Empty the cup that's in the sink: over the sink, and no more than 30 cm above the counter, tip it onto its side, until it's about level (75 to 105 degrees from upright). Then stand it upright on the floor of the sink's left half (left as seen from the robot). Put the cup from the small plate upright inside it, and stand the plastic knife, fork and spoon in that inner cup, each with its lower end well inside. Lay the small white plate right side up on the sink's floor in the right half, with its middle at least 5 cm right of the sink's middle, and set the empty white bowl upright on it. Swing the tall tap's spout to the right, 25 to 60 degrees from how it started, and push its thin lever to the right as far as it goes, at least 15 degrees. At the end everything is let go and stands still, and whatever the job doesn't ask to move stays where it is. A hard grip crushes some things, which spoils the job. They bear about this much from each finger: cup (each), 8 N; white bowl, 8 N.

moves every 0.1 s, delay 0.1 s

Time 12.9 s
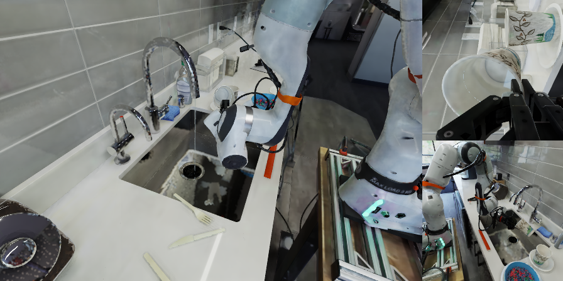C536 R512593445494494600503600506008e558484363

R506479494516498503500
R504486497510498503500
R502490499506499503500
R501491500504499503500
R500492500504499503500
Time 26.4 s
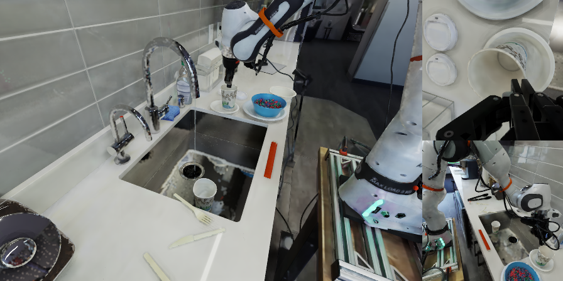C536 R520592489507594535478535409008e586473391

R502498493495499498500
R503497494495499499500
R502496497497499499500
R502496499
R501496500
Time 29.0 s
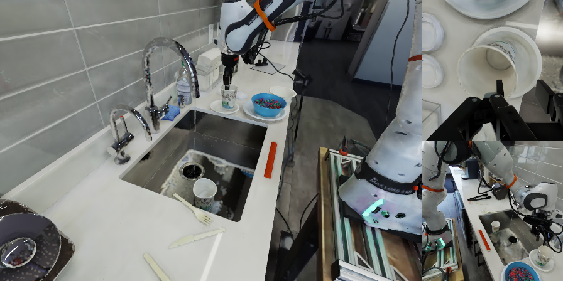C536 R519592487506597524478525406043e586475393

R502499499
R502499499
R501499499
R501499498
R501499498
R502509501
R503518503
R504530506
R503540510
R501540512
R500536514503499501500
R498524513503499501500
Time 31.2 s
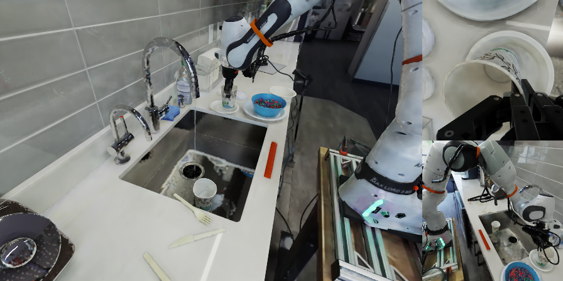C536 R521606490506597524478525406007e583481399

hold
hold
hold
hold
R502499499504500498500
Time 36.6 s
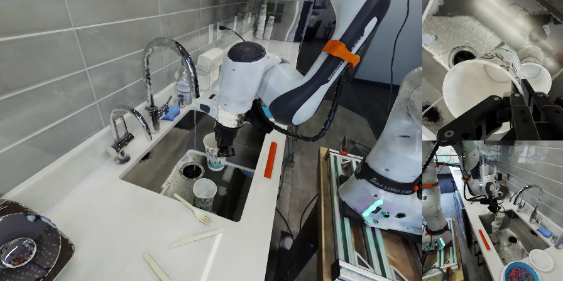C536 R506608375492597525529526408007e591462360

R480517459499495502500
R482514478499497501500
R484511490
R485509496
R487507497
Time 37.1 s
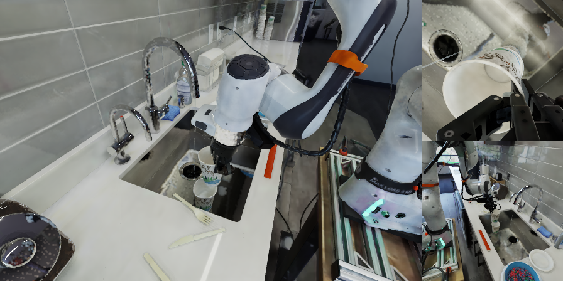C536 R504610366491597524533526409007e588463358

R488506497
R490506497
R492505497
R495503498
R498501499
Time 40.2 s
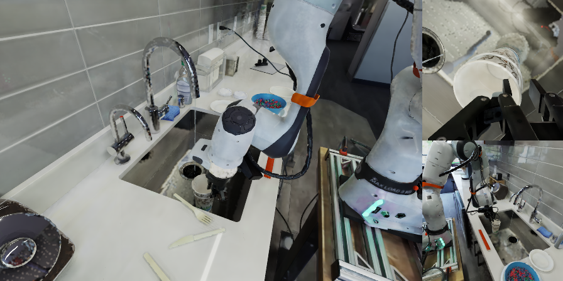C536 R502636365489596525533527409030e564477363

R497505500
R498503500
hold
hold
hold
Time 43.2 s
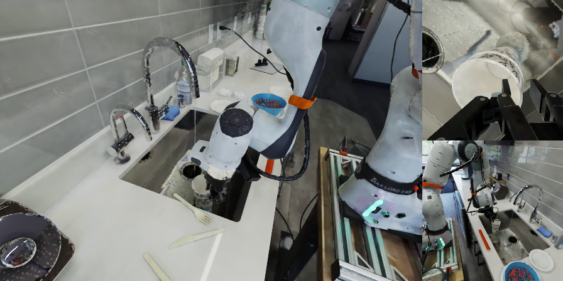C536 R501636365489596525532527409030e565477362

R500450490500502499507
R489443481499510496506
R479440473497518493500
R468450460494527489500
R459461451491532486500
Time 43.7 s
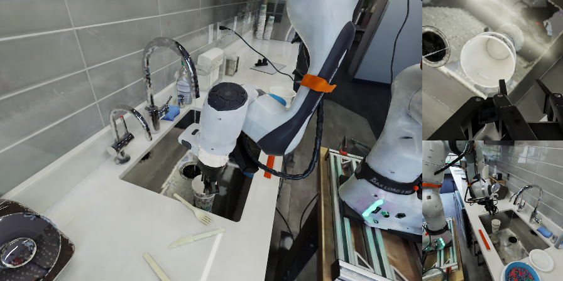C536 R495617357495597524515524404037e573471359

R454477444488535483500
R450490441485536482500
R450504437483537480500
R450513434481537478500
R453519431479537476500
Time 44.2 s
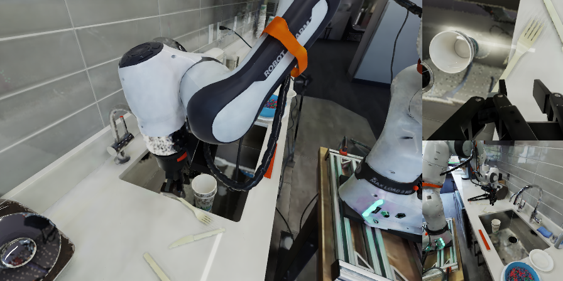C536 R480606338519598506473511404037e566477357

R454522429477536476500
R459524429477534476500
R463525429476532477500
R472525441480524481500
R481523453483517486500
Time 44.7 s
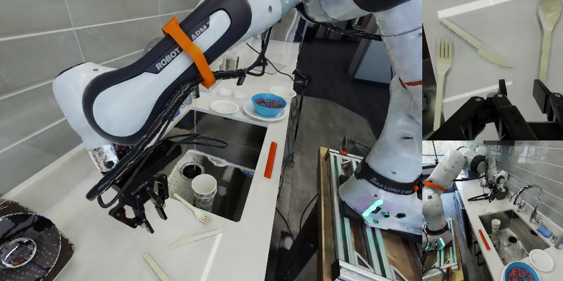C536 R468612316537589472437502422037e549496358

R487515469488510490500
R492505479491506494500
R494498486493503496500
R495494489494502496500
R497494490494502496500
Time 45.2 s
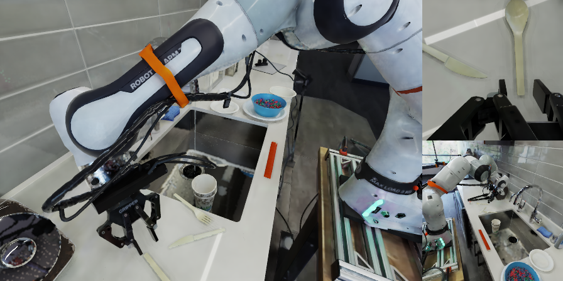C536 R466617310539585465432501427037e543505359

R498496490494502496500
R497500492495501498500
R497502495497501499500
R498501498
hold
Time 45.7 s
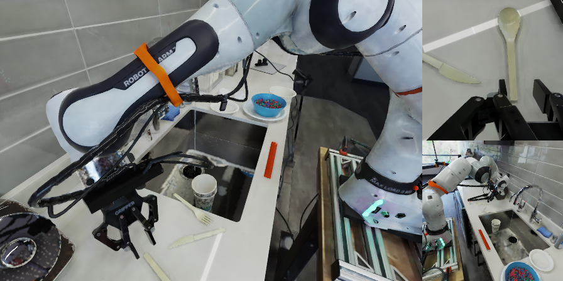C536 R465617307541582460431500428037e542507359

R500498501
R501497502
R501498501
R502499501
R502499501
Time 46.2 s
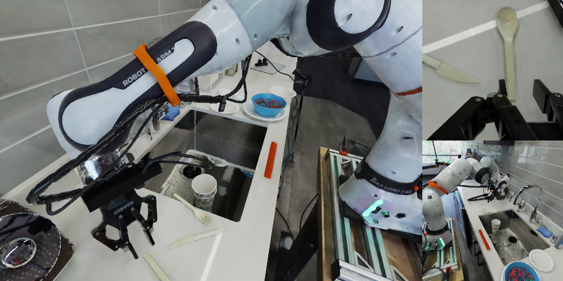C536 R465616308541582459430500428037e542508359

R502499501
R502499501
R502499501
R506507499500498500500
R510514497500497500500
R513520494500497500500
R512524492
R508524491
R504523491
R502520492501499503500
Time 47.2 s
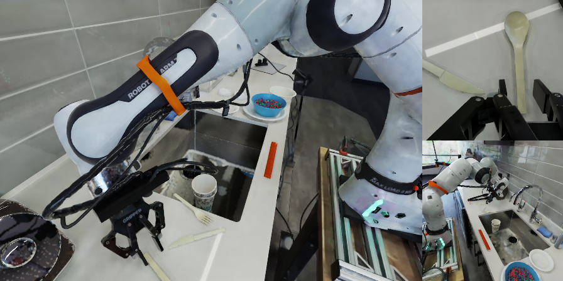C536 R470621306544580460432501427037e542508359

R500518493501499503500
R498515495501499503500
R496512497501500503500
R495511499501500504500
R494510499501500504500
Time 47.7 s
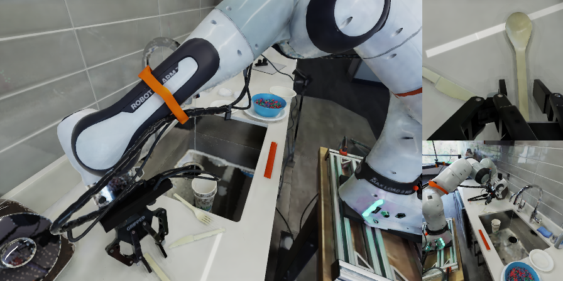C536 R472624304545580461432502426037e542509358

R495509499501500503500
R495509499501500503500
R496508500
R497506500
R499504501
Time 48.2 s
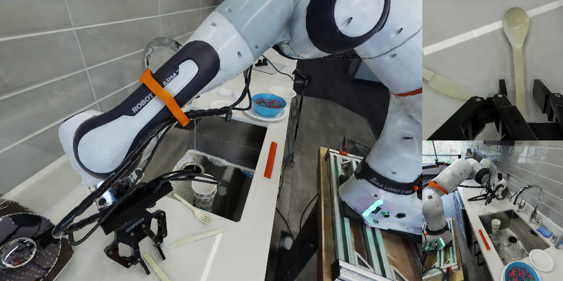C536 R471625304543581460432500427037e542509358

R499502502
R499502502
R499502502
R499502502
R499502502
R499502502
R499502502
R499502502
R499502502
R499502502
R499502502500499500464
R499502502500499500464
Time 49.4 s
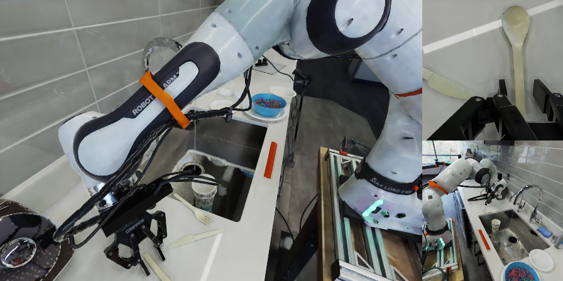C536 R471626304543582461432500427035e542509358

R499502501500499500466
R501499501500499500476
R501500500500500500486
R501500499500500500491
R501500499500500500491
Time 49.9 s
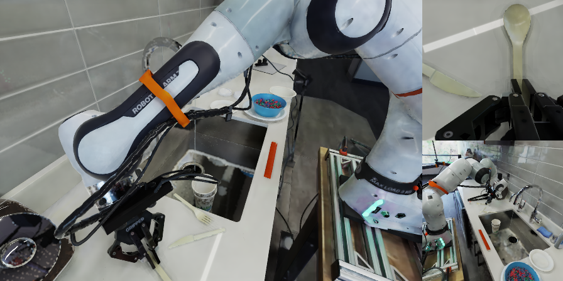C536 R470625304542582461433500426010e542507358

R501500499500500500491
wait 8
R501489500
R501477501
R503457515506505501491
R506438529512509501491
R512428551521515502491
R519426569528520504491
R528435582534524506491
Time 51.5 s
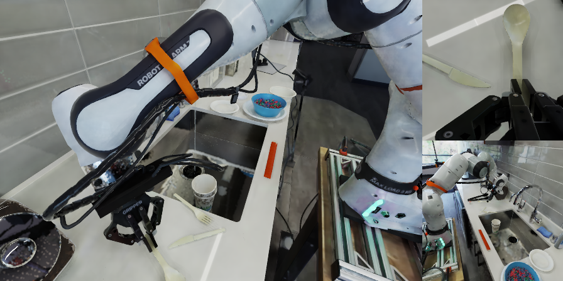C536 R469611314536589470425508434010e549496357

R535444587537527507491
R541457588538528508491
R544466585538528510491
R546477584538528511491
R547484583538528513491
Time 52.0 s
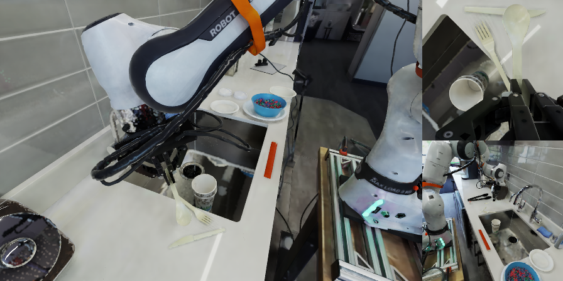C536 R477596348520598508408522469010e568474355

R548492582537527514491
R548498582536527515491
R547506575533525516491
R545512570530523516491
R535515551523517513491
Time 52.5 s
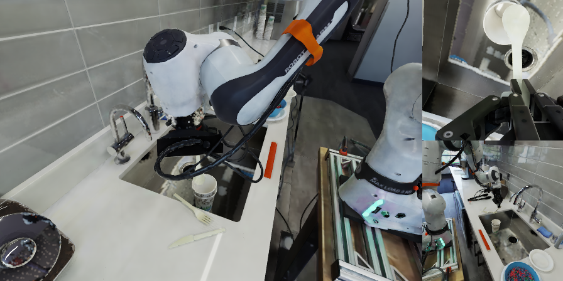C536 R492598379512587549401510506010e578467353

R526515535516513510491
R514507519509509506491
R505501510505506504491
R500497506503504503491
R498496505503503502491
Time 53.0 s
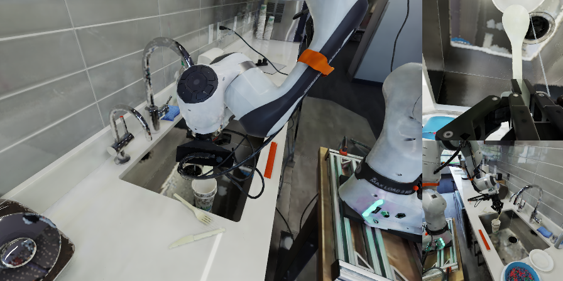C536 R499602386510581558401502515010e579467353

R499496505502503501491
R499497505502503501491
R500497505502503501491
R499497504
R499497503
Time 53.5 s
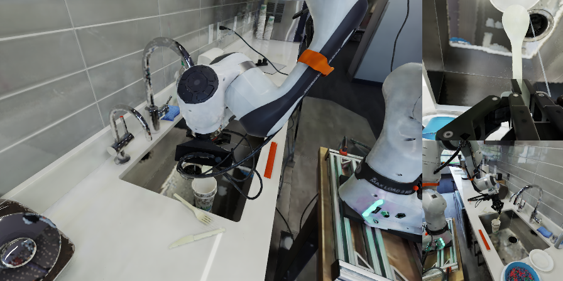C536 R499602387510580559401499517010e579467353

R499497502
R500498501
R500498501
hold
hold
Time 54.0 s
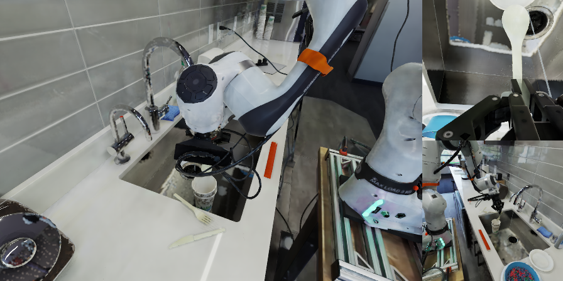C536 R499601388510580559402499518010e579467353

hold
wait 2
R499508498
R497514497
R496525493
R495535490
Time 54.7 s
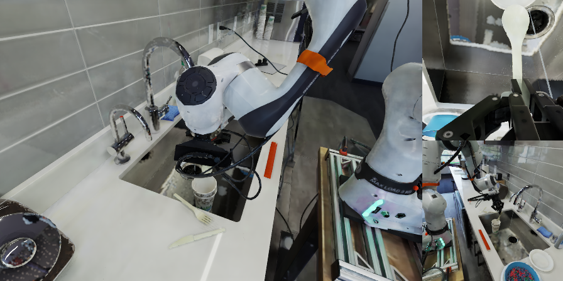C536 R499603388511579560402500518010e577468353

R494543487
R492549484
R491552483
R491552483
R491547485
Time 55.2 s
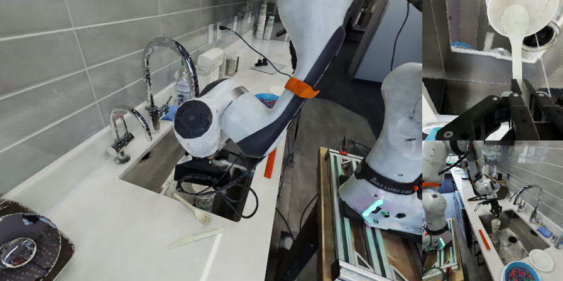C536 R499617383512578561402501518010e568474351

R491542486497499501491
R491534489497499501491
R492527490497500501491
R493518493497500502491
R494512494497500502491
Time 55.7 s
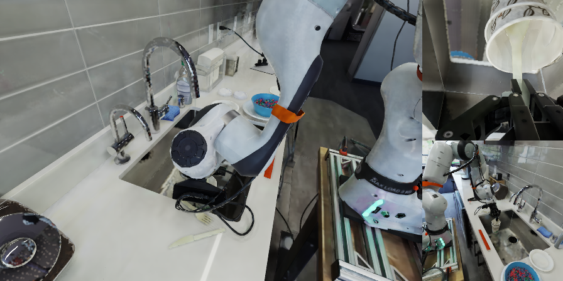C536 R498628380513578561402502518010e560480349

R495508495497499502515
R495506495497499502515
R496505495497499502515
R496505495497499502507
R498505496
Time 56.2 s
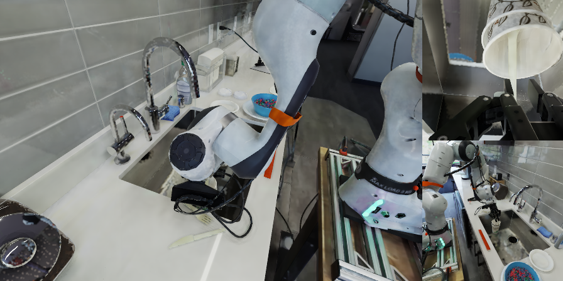C536 R497629379511579560402501518025e559482349

R499504498
R501503500
hold
hold
R501499502
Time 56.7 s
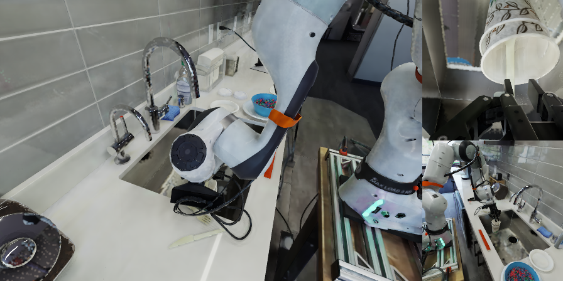C536 R497630379511580560402500517025e559482349

R501499501
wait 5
R500491494
R499483488
R497471475500495500523
R496460463501490500523
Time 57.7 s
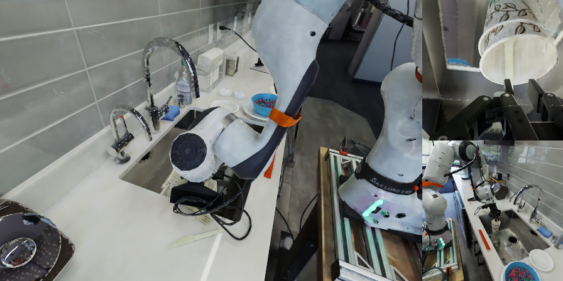C536 R495629376509580559401499516027e561480348

R500458453503478500521
R504461448504467499511
R509469447505461499500
R512477447504458499500
R514483448503457499500
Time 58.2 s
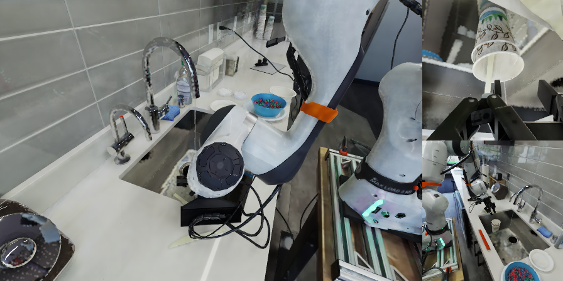C536 R493619356484579560403497478048e569473344

R515486448502457499500
R516489449502459498500
R516490449501461498500
R513493459501470498500
R510495469501477499500
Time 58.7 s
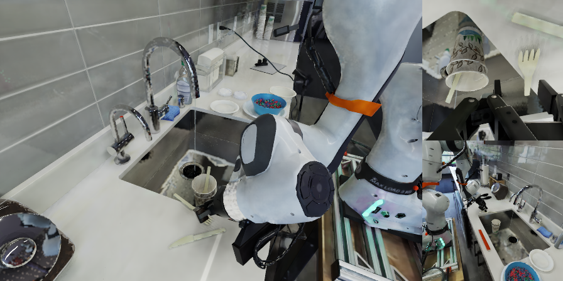C536 R498618336458579544427498432048e577469342

R504495483502486500500
R501494492502492500500
R498494496501496500500
R498493498
R497493498
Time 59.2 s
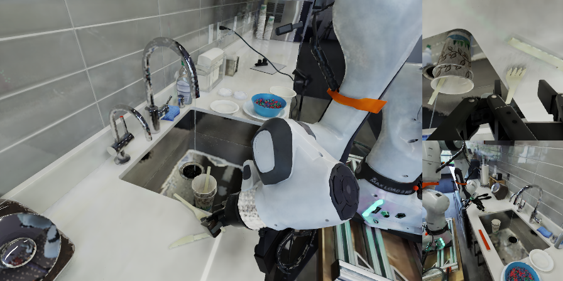C536 R500619332454580539434499424048e578468341

R497493499
R498494500
R499496500
R500498501
hold
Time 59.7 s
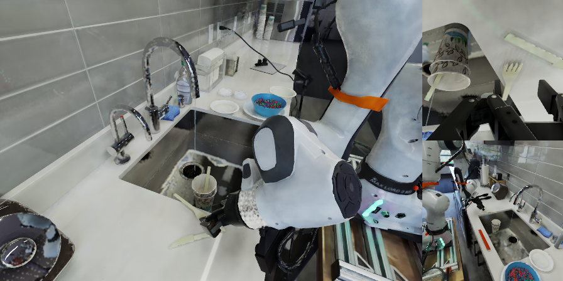C536 R499617332453579539436500423048e579467342

hold
hold
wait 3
R498508504
R496515508
R493521510501500500500
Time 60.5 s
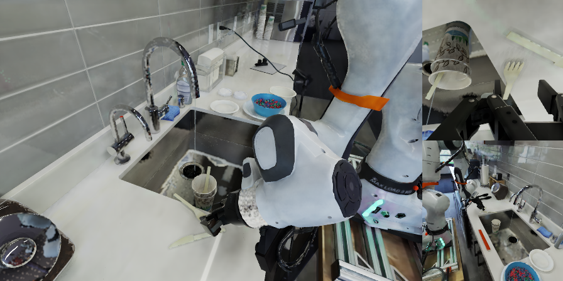C536 R499617333453579540436500423048e579468341

R490526510
R488526507
R486524505
R486522503
R487520502
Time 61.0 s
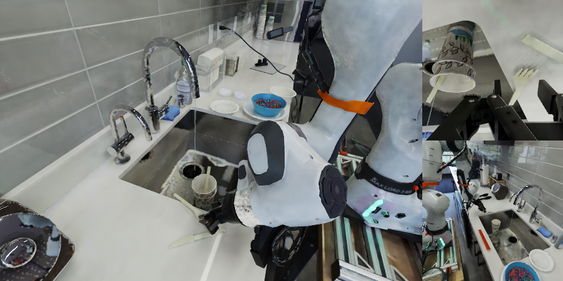C536 R498622337453578541437502423048e575470341

R489516501
R491513500
R492511500497501501500
R493509499497501501500
R493509499497501501500
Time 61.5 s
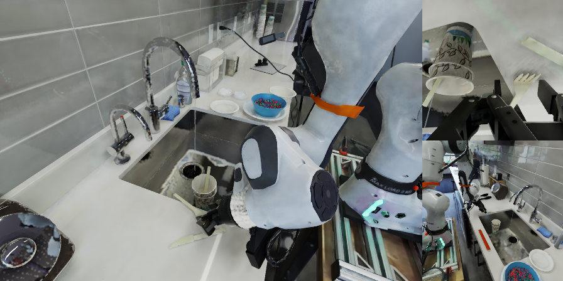C536 R497624337453578541437502423048e572472340

R495508499
R497507498
R498504497
R499501497
R501501498
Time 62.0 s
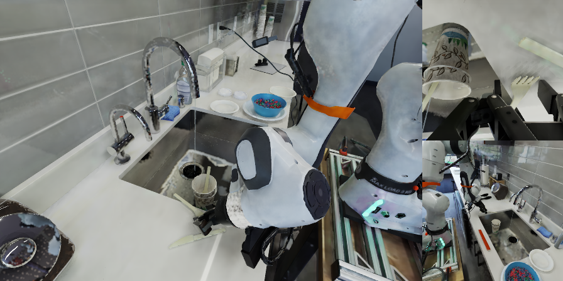C536 R495626337452579540436500423048e570473341

R501501498
R501501498
R501501498
R501501498
R501501498
R501501498
R501501498
R501501498
R501503498
R501505498
R501505498
R501505498
R502505497
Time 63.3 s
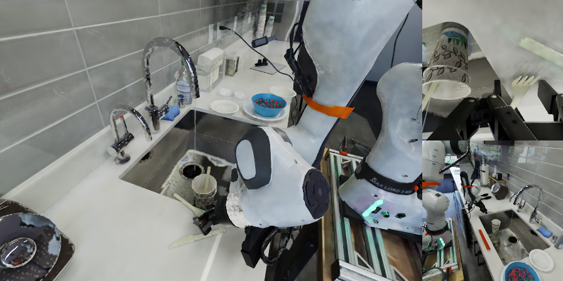C536 R495626338452579539436500423048e570473341

R502505497
R502505497
R502505497
R502505497
R502505497
R502505497
R502505497
R502505497
R502505497
R502505497
R502505497500500500460
R502505497500500500460
R502504497500500500460
R503502495500499499465
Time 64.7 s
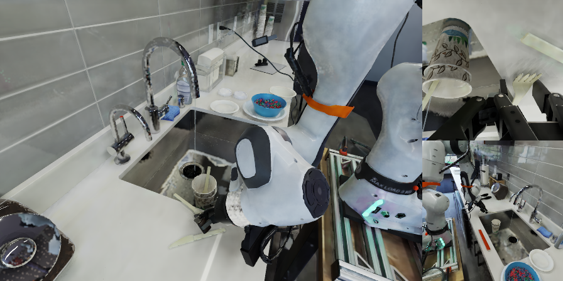C536 R494625338452578540436500423026e570473341

R500500500500500500475
R500500500500500500478
R500500500500500500478
R500500500500500500478
R500490500
R501480501
R501472505504495496490
R502465510508490491490
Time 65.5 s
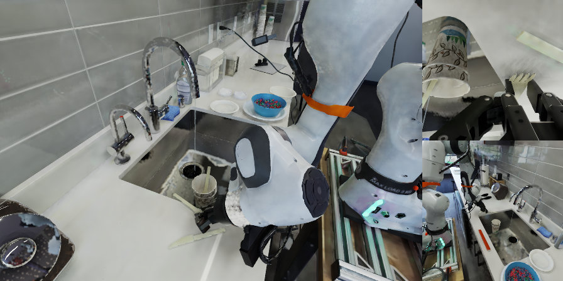C536 R494624338452578539437500423023e571472342

R503464518513482485490
R506467525516476481490
R509472530518472477490
R511477533519470475490
R511481532518469474490
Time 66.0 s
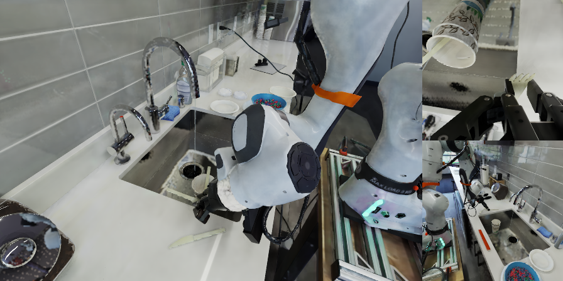C536 R492617344458581542464527411023e576469345

R511483531518468473490
R511484531517468473490
R510484531516468473490
R510483531515467473490
R510483532515467472490
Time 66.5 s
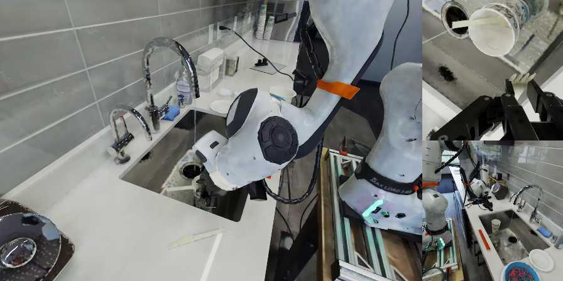C536 R493614355468584544514550415023e578468349

R509482532515467472490
R509482533514468472490
R508481535515468472490
R508480536515468471490
R508479537514468470490
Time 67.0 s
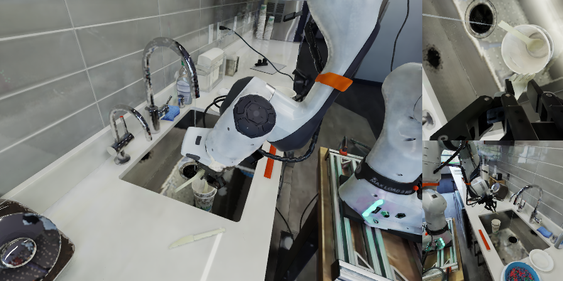C536 R493612366478586547564549440023e579467352

R509478537513468470490
R509477538512469469490
R510476538511469468490
R510476537510471468490
R510476535508473469490
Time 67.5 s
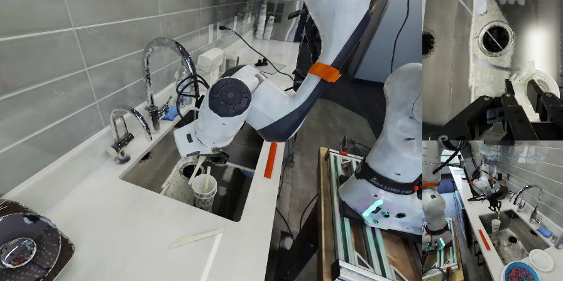C536 R493607380490584553595524479023e579467355

R510479528506479474490
R510482521504484479490
R510486511503491486490
R510489504502495491490
R509491500501498494490
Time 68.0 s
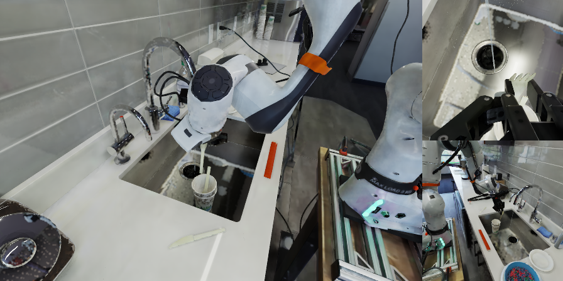C536 R494604388497583556600504500023e579467356

R509492499501500496490
R509492500501501496490
R509492500501501496490
R507492500
R505492500
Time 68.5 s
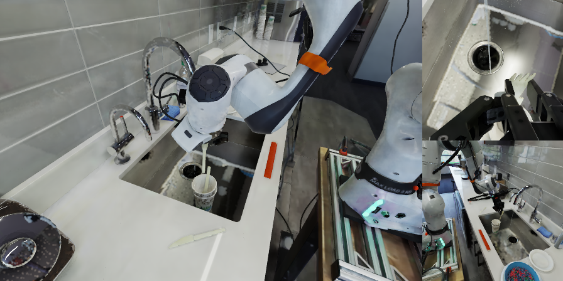C536 R495603388500583556600500501023e580466356

R503494500
R503496499
R503499499
R503501498
R503502498
